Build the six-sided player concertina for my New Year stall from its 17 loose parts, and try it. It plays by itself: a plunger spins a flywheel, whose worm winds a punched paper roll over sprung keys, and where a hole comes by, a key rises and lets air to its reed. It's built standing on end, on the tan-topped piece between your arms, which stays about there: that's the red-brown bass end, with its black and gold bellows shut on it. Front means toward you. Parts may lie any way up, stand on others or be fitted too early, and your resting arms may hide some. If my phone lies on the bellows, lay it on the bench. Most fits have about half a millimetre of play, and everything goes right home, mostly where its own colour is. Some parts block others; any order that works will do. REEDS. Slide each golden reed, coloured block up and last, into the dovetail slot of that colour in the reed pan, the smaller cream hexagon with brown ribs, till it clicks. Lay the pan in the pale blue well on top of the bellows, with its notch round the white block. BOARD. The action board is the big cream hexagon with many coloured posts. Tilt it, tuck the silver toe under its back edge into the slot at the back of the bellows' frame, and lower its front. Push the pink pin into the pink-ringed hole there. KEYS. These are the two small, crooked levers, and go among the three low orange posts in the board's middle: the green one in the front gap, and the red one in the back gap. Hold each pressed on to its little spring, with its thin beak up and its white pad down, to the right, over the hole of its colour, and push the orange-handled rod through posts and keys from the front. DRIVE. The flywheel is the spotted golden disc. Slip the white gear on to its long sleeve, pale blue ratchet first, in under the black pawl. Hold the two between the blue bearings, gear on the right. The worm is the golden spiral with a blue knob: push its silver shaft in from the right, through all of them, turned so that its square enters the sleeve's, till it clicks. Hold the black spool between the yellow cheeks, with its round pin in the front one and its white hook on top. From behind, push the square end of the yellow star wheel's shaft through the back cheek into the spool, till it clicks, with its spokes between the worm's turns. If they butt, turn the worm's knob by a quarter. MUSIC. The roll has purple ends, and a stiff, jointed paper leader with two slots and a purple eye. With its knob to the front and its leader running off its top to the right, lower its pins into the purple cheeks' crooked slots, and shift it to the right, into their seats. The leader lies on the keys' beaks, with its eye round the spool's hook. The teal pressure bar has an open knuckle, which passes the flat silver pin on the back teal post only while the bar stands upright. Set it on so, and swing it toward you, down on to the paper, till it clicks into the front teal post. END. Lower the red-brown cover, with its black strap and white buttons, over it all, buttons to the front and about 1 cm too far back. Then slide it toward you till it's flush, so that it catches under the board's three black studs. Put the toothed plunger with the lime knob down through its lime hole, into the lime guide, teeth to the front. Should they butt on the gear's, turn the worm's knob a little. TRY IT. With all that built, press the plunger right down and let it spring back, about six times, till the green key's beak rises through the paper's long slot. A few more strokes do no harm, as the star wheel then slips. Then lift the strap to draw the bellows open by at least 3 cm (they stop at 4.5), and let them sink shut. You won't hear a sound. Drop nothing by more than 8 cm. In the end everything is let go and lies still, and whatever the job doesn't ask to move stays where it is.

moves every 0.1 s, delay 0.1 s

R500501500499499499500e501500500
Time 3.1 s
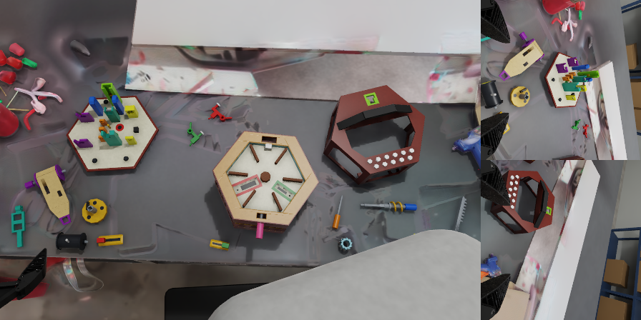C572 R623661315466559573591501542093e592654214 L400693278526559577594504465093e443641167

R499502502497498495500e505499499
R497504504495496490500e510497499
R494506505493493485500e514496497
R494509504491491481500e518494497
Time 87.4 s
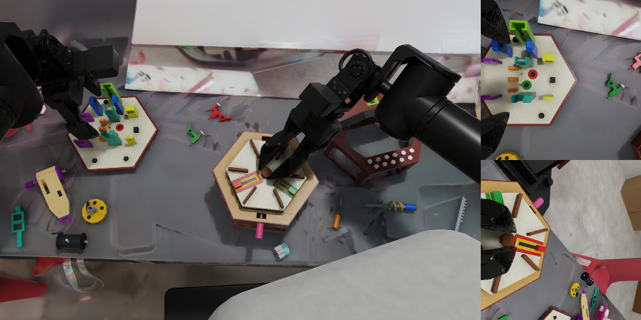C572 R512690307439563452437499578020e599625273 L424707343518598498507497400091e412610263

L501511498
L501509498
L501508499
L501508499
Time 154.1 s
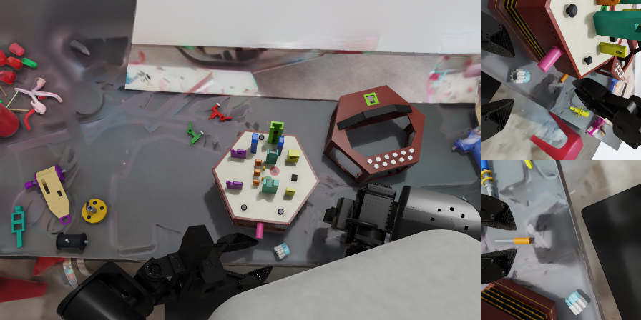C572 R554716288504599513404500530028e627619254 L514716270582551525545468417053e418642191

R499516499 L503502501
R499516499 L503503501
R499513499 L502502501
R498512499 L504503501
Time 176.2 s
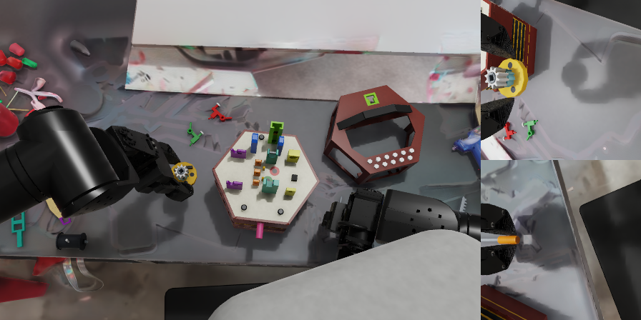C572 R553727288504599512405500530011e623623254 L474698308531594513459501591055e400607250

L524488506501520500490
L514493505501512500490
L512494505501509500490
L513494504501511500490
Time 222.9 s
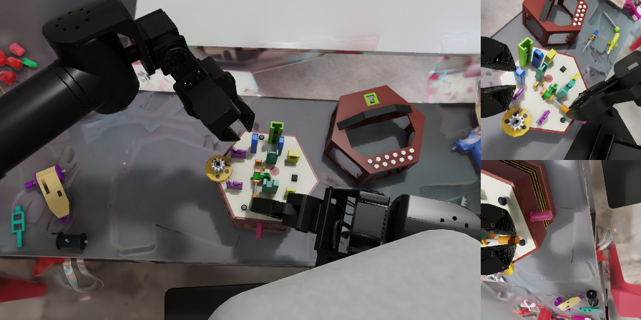C572 R506692292441576526423437509011e626621254 L501675322545588483423528442018e417606269

L483509517494481494500
L484511517494482494500
L485514516494482494505
L485516515494481494505e492514486
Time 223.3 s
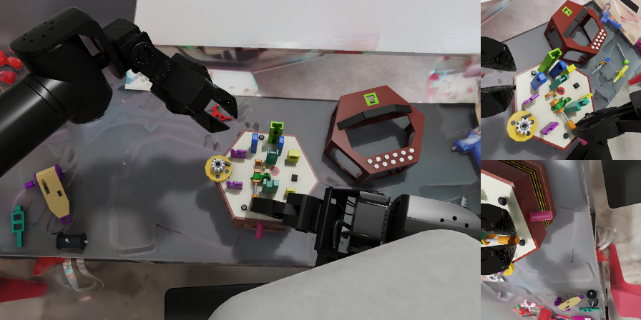C572 R506692292441576526423437509011e626621254 L496677329557582490444529422018e412608264

L486518513494481494505e493515485
L488518512494482493500
L488519511495482493500
L488521511495481494500
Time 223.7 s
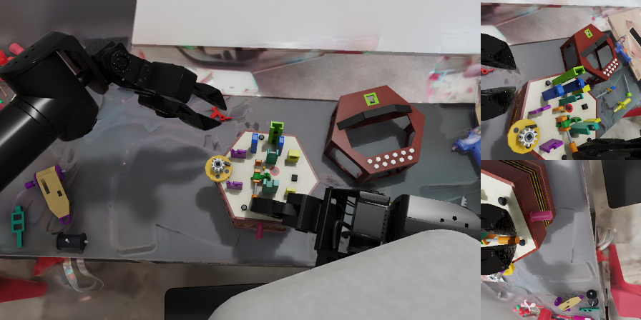C572 R506692292441576526423437509011e626621254 L491683334566575501469528409023e410613259

L489522509494482494500
L491522508494482493500
L489523508494482494500
L489524507494482494500
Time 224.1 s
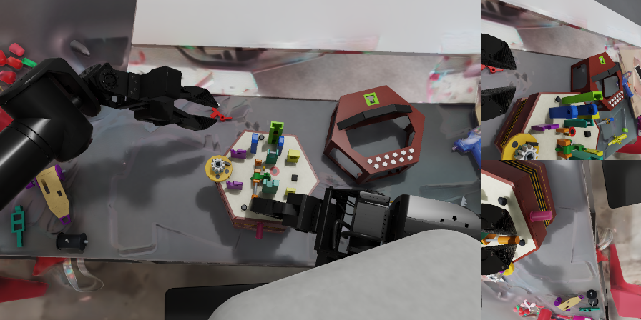C572 R506692292441576526423437509011e626621254 L488691339572568514497523403023e409618255

L490523508494482494505
L490524507494482494505
L491523508494482493505
L492523507494482493500
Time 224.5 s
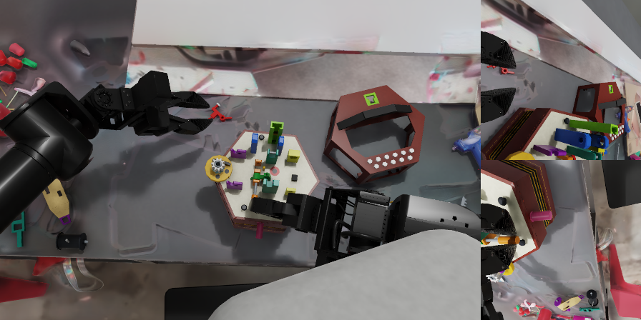C572 R506692292441576526423437509011e626621254 L484699343573563528524514404027e409622251

L492524507494482494500
L492524506494482494500
L493522506494484494500
L494519504495486495500
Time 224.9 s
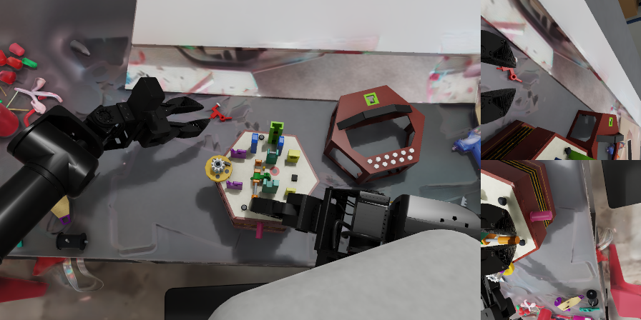C572 R506692292441576526423437509011e626621254 L481708346570558542549504413029e411627247

L495515504496489496500
L497510501498494498500
L496508502498495498500
L497507503498494498500
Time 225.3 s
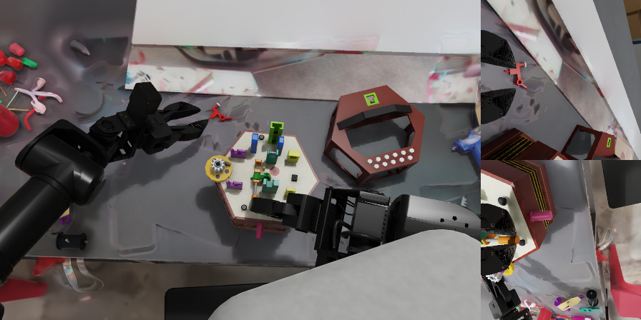C572 R506692292441576526423437509011e626621254 L479712348567557548560497420029e413631246

L497508502498494498500
L498507501499495498500
L497507501499495499500
L497507501498496499500
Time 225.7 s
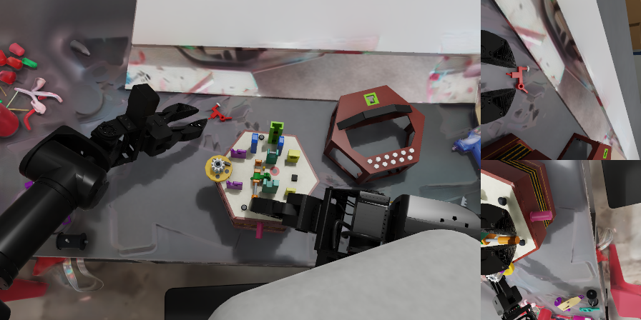C572 R506692292441576526423437509011e626621254 L478715349565556552566494425029e414632245

L498506501498496498500
L498505501499496499500e504506496
L499504499
hold
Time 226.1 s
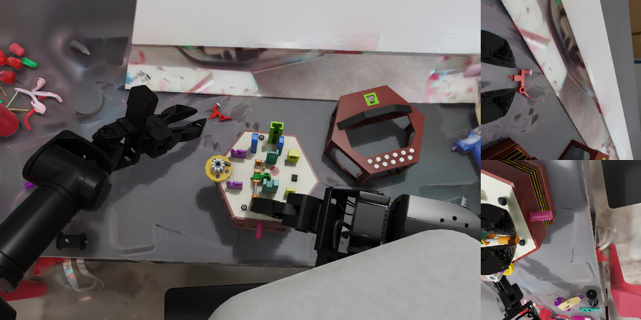C572 R506692292441576526423437509011e626621254 L478717350563555555570491429029e415634244

hold
hold
hold
hold
hold
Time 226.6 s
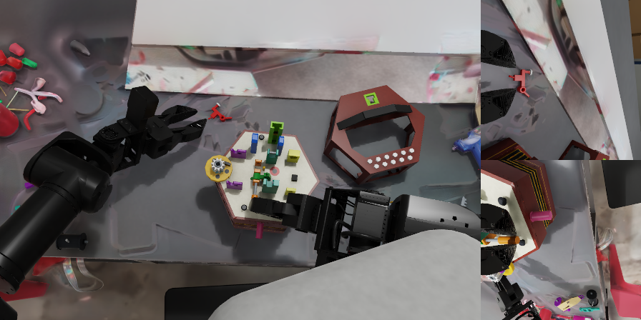C572 R506692292441576526423437509011e626621254 L478717349563555555570491429029e416634244

hold
L505509504
L509516507
L510518508
L506515507
L505512505
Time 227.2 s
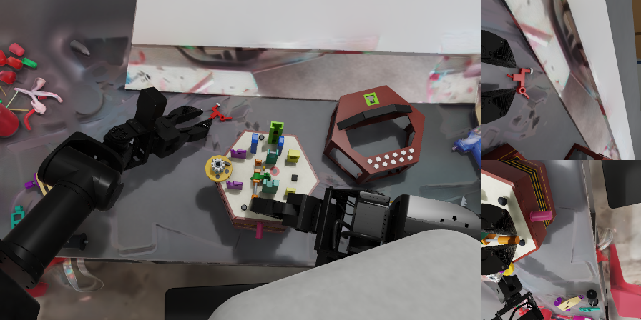C572 R506692292441576526423437509011e626621254 L481722352563555555570491429029e422637247

L503508503
L503506503
L503505504
L504504504
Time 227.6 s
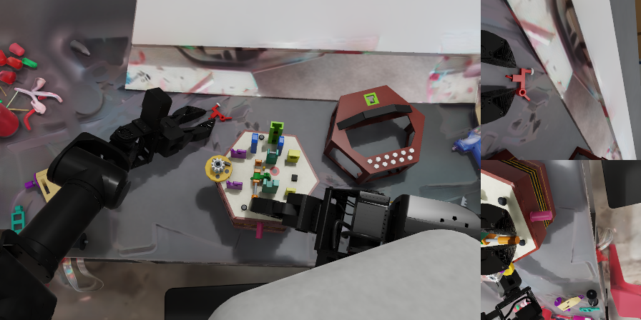C572 R506692292441576526423437509011e626621254 L482725353563555555570491429029e426638249

L503503503
L503503503
L503503503
L503503503
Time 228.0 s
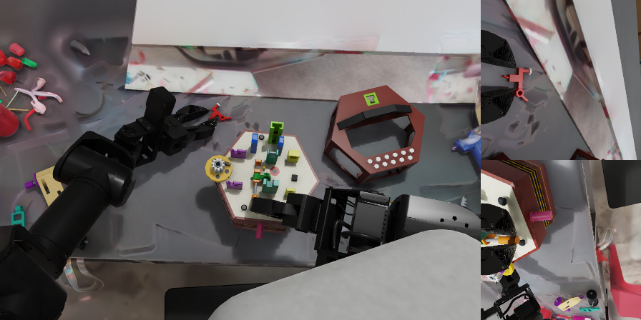C572 R506692292441576526423437509011e626621254 L484727355563555555570491429029e429639251

L500502502500501500472
L499501500500501500472
L498500501500500501480
L499500500500500501492
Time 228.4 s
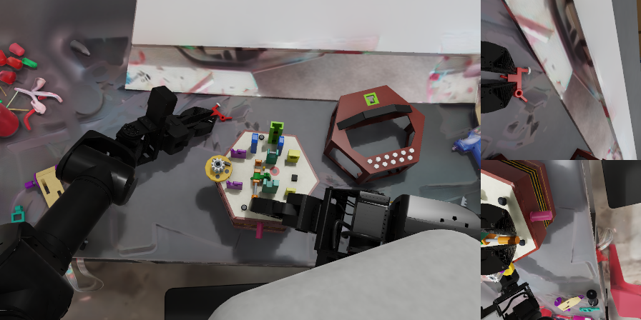C572 R506692292441576526423437509011e626621254 L485727355563555554569491429010e431639252

L500500500500500500492
L499500500500500500492
hold
hold
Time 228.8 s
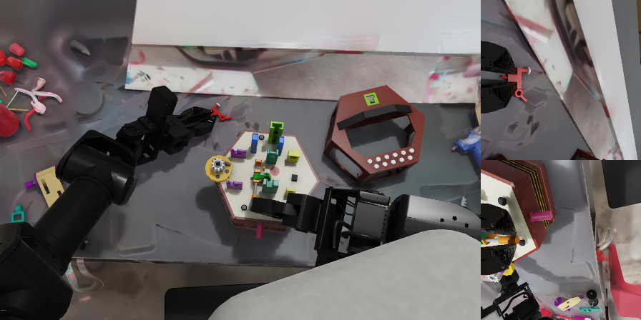C572 R506692292441576526423437509011e626621254 L484727355563555554569491428010e430638251

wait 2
L499488498501502502492
L498477496502504504492
L497479492503508509492
L496489487504511513492
L496492486505513515492
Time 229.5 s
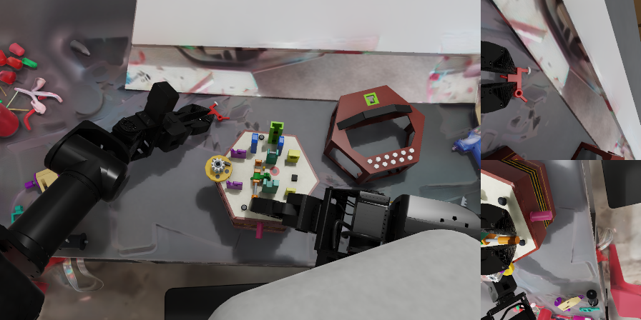C572 R506692292441576526423437509011e626621254 L483721353561560551564500423010e422635250

L495494486505513515492
L495493487505513515492
L495494486505512515492
L495494486505512515492
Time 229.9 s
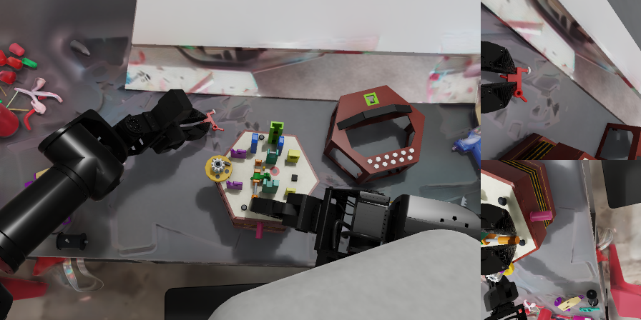C572 R506692292441576526423437509011e626621254 L481719347555571544548517414010e415629250

L496494485505513515492
L496494486505513515492
L495495485505513514492
L495496485504512514492
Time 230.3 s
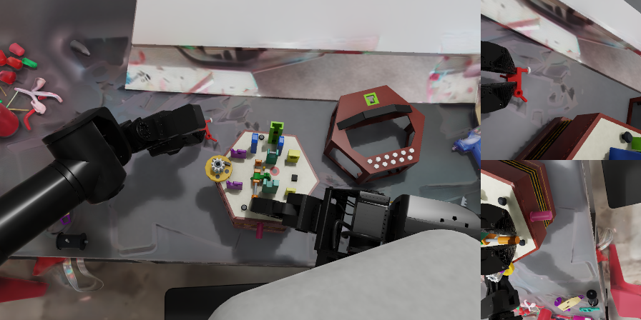C572 R506692292441576526423437509011e626621254 L478717341546579540526531409010e410624250

L494497485504512515492
L497495485505513515492
L496496484505513515492
L495498484504512515492
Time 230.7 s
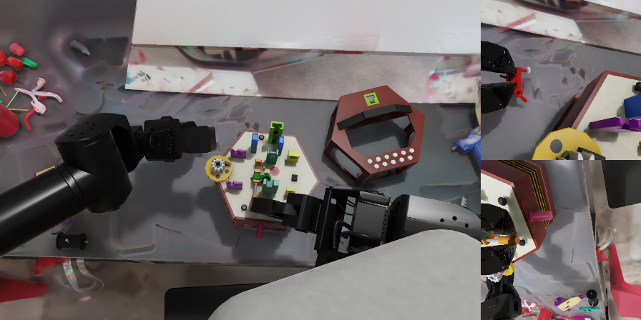C572 R506692292441576526423437509011e626621254 L476716336534586538502540408010e407620251

L495499484504512515492
L496498484504513514492
L495499484504513514492
L494500484505512515492e500498501
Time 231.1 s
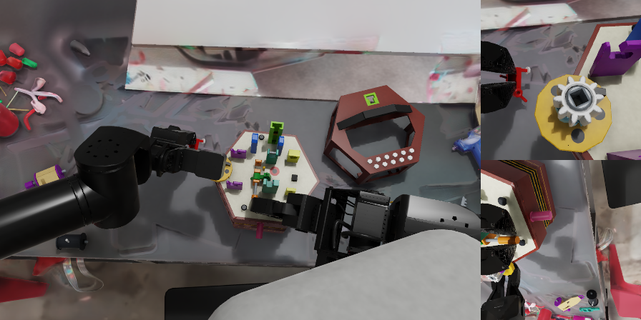C572 R506692292441576526423437509011e626621254 L473715330521590538477543412010e406617253

L495500483504512515491e501499502
L496501482503513515491
L496500484504513515492
L496500484504512515491
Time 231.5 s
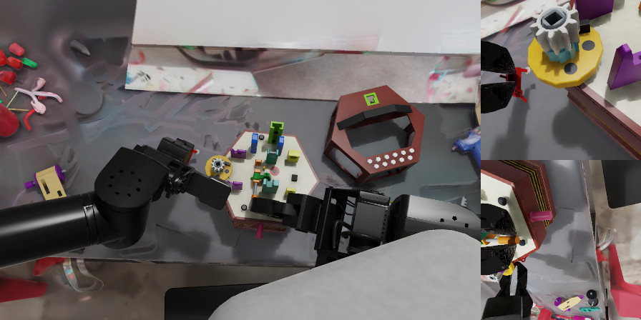C572 R506692292441576526423437509011e626621254 L470715324508591541453540421010e407616254

L496501483504512514492
L496501483504513514492
L495502483504513515492
L495502483504513515492
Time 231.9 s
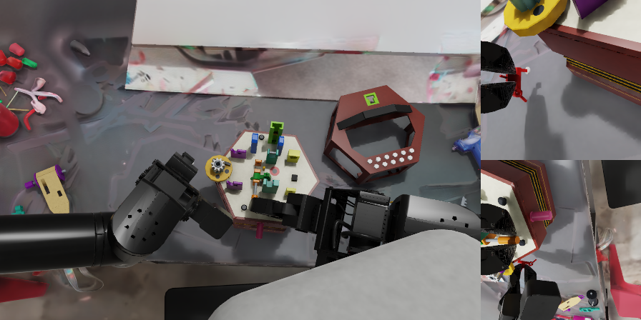C572 R506692292441576526423437509011e626621254 L468714318496589546433532433010e408614257

L495502483504513515492
L494502483504512515491
L495502484504512515492
L495502484504513516491
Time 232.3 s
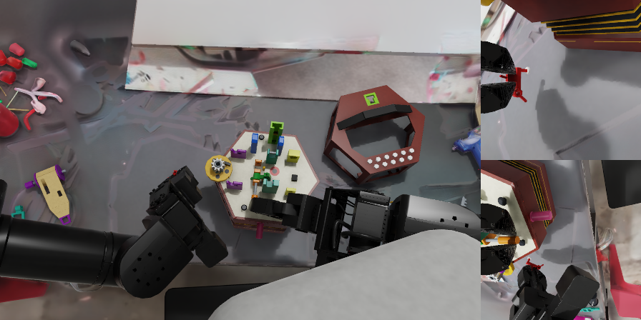C572 R506692292441576526423437509011e626621254 L465714312485584553417519448010e411614260

L494502486504512515491
L495503491502507509491e504504501
L497506496501503504492e501506498
L498508499
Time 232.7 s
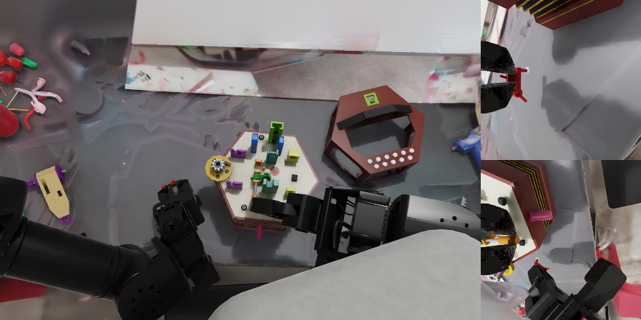C572 R506692292441576526423437509011e626621254 L464715308479579558409506460010e415614263

L500508499500501502491
L500507499
L500506499501502501491
L500507498
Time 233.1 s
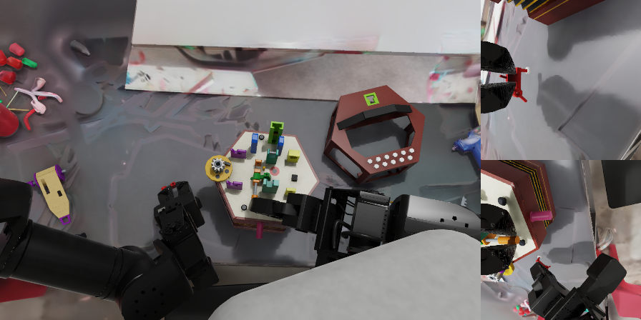C572 R506692292441576526423437509011e626621254 L463717308479578559408505461010e416616262

L500507498500501501491
L500505499
L500503500
hold
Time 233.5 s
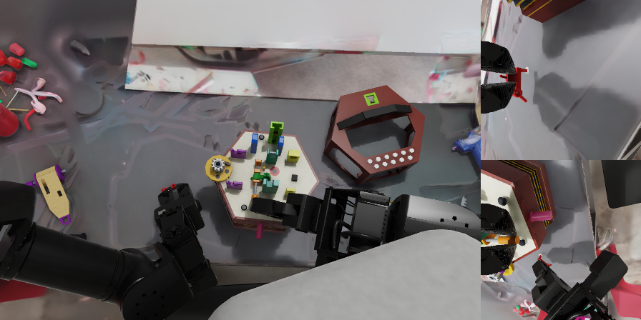C572 R506692292441576526423437509011e626621254 L463719307479577560408504462010e416617262

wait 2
L500503499
L500505499
L500505499
L500505499
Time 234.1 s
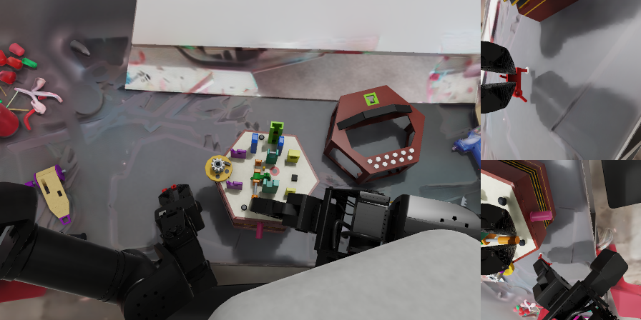C572 R506692292441576526423437509011e626621254 L463720307479577560407504462010e417618262

L500505500
L500504500
hold
hold
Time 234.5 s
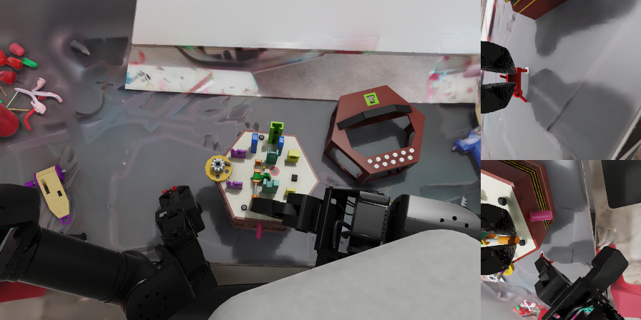C572 R506692292441576526423437509011e626621254 L463722307479577560407504462010e417619262

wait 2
L500500500499499500514
L500500500499499501513
L501500500500500501511
hold
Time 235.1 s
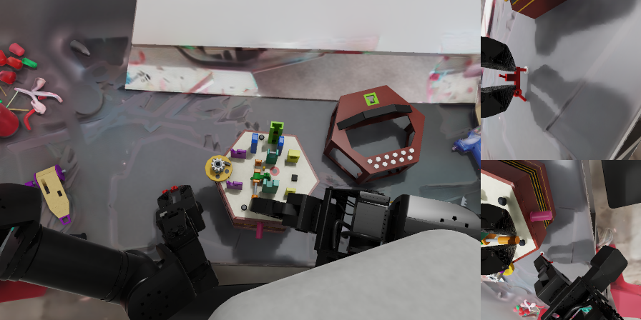C572 R506692292441576526423437509011e626621254 L463722306478578559408503461019e418619262

hold
hold
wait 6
L499497500493501497500
L499495500486501494500
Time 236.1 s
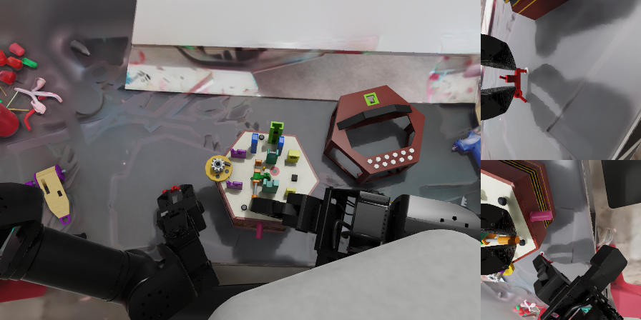C572 R506692292441576526423437509011e626621254 L464723306479579557407502462022e417618262

L499488505485500493500
L502487506485500492500
L501488505484500492500
L500487506485500493500
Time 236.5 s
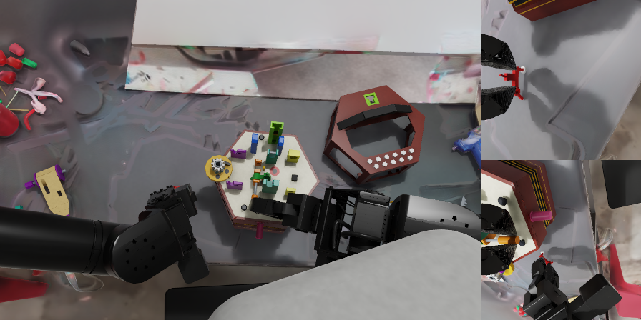C572 R506692292441576526423437509011e626621254 L463721305488592537407503463022e409607262

L500491508486500494500
L499497509487500494500
L498501509493500496500
L498502508
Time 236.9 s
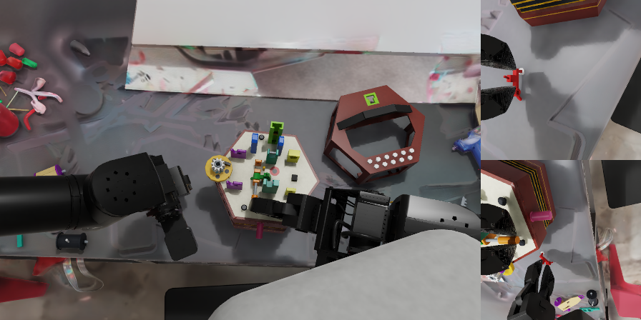C572 R506692292441576526423437509011e626621254 L464720306497598518407504464022e407600262

L500505502
L502505500
L501506500
L501506500
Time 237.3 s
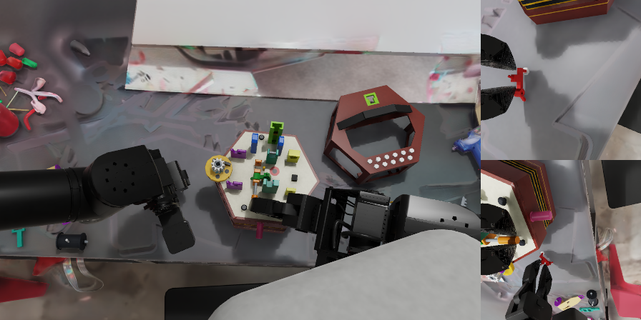C572 R506692292441576526423437509011e626621254 L463721308497598518407504463022e407601263

L501504499
L501501498500499500479
L501500498500499500479
L502500498499500499486
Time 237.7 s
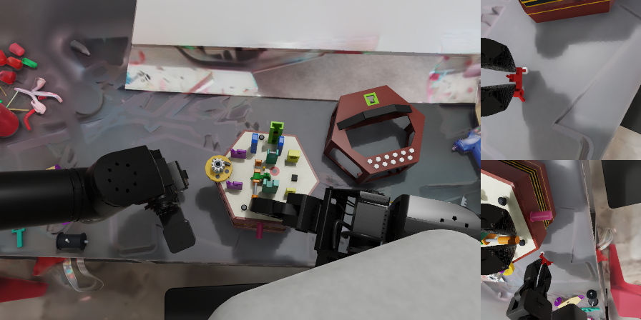C572 R506692292441576526423437509011e626621254 L463722308497598518407504463013e408601263

L501500499499500499491
L500500500500500500491
L500500500500500500491
hold
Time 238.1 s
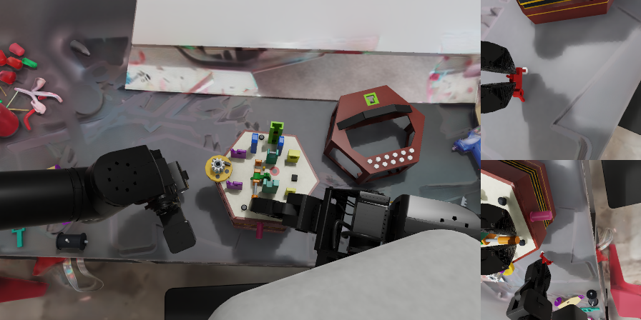C572 R506692292441576526423437509011e626621254 L463722308498598518407505463010e407601263

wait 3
L501487500
L501474500
L508457502501504500491
L515448503501507499491
L519443505501508499491
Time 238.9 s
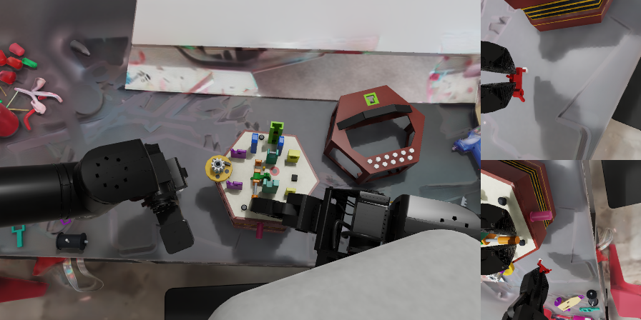C572 R506692292441576526423437509011e626621254 L465711306498599517406504466010e405596262

L518443506501508499491
L519443505501508499491
L518443505502508499491e495483496
L520444505502508499491e497485498
